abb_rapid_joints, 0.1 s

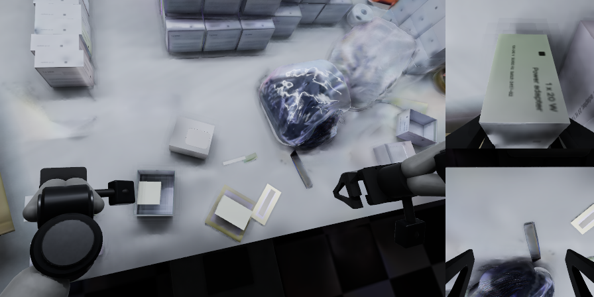R joints -4 73 -7 -141 -24 -51 -91, 301 -179 139, -1 1 -100, 0 100 1, 89. L joints -7 84 -24 -129 -39 35 -78, 374 403 77, 0 36 -93, -100 1 0, 41. Camera 295 210 608, 27 -24 -93, -18 -96 19
T_ROB_R: MoveAbsJ [-3.7,72.9,-7.5,-141.5,-24.3,-51.2,-91.5], vmax, fine, tool0;
T_ROB_R: g_MoveTo 88.9;
T_ROB_L: MoveAbsJ [-6.9,83.6,-23.9,-128.7,-39.1,34.7,-78.0], vmax, fine, tool0;
T_ROB_L: g_MoveTo 41.0;

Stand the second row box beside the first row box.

T_ROB_R: MoveAbsJ [-3.2,73.0,-7.3,-141.6,-24.7,-51.2,-91.2], vmax, fine, tool0;
T_ROB_R: g_MoveTo 88.8;
T_ROB_L: MoveAbsJ [-6.1,82.2,-24.4,-127.7,-40.8,35.0,-78.1], vmax, fine, tool0;
T_ROB_L: g_MoveTo 0.0;
